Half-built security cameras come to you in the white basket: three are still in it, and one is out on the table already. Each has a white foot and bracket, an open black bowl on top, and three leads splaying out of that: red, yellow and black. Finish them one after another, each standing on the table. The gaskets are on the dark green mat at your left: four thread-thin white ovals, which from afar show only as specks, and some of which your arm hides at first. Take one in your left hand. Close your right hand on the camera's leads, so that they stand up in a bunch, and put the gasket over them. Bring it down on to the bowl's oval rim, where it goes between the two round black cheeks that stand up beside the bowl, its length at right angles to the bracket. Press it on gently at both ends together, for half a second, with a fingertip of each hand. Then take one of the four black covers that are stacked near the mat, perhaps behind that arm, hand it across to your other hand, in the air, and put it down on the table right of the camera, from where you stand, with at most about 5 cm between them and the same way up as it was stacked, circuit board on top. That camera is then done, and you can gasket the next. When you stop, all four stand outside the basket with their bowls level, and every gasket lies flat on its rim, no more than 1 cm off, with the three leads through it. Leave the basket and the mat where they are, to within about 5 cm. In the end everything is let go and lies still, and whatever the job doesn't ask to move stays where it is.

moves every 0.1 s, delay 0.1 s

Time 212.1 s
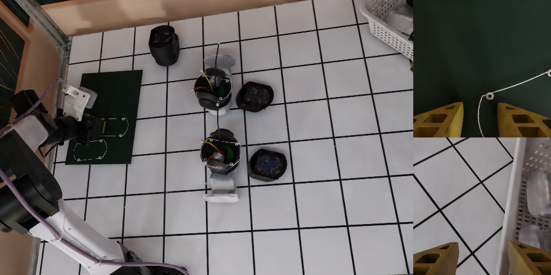C564 R571684368464579550558477578037 L380715358524582552591500458025

R529486521501500494500 L502503497
R524489514500500494495 L502503497
R519491512499499495495 L502504497
R518490515500499496500 L502503497
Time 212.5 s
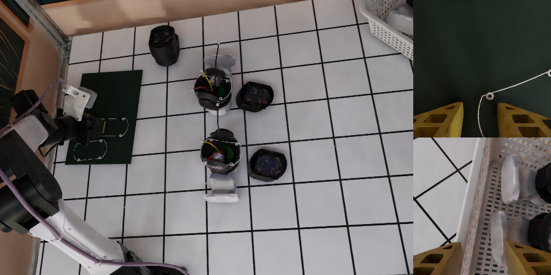C564 R580682373469582549559476577034 L380715358524582552591500458025

R519490515501499496500 L502503497
R516491511501499497500 L502503497
R511491509502498497500 L502503497
R508492509502498498500 L502503497
